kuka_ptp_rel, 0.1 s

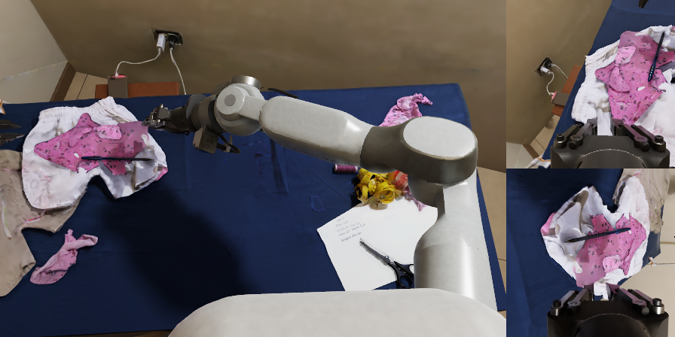R joints 6 75 -69 69 -29 15 -21, 553 219 97, 23 70 -67, 4 68 73, 21. L joints 135 28 -58 -60 -56 -17 43, 535 498 128, 35 -39 -85, -91 -36 -21, 21. Camera 104 -4 1063, 33 -1 -95, -4 -100 0

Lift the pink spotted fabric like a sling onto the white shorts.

END
